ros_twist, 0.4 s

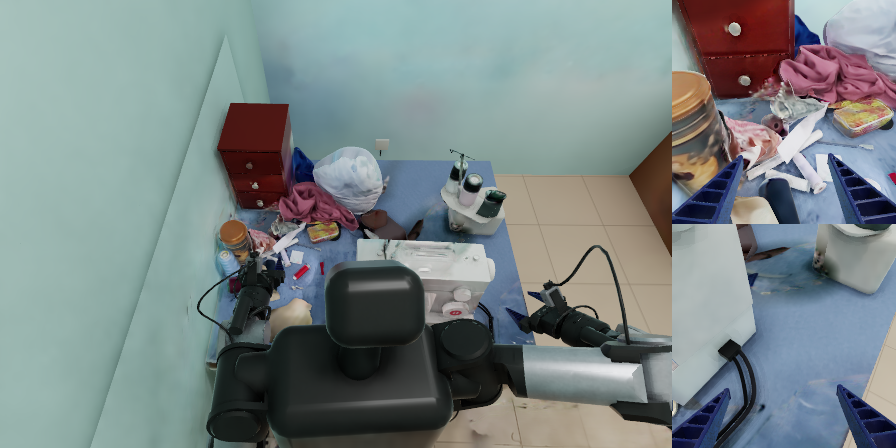R 233 -501 131, 73 39 -56, 49 -87 2, 87. L 425 230 130, 96 -14 -26, -15 -99 -1, 70. Camera -159 40 1179, 55 -2 -83, -6 -100 -1

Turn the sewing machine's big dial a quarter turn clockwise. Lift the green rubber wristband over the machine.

right_twist: {linear: {x: -0.081, y: 0.194, z: 0.019}, angular: {x: -0.42, y: -0.75, z: -0.07}}
right_gripper: {position: 0.086}
left_twist: {linear: {x: -0.259, y: 0.099, z: -0.079}, angular: {x: 0.03, y: 0.14, z: 0.13}}
left_gripper: {position: 0.024}
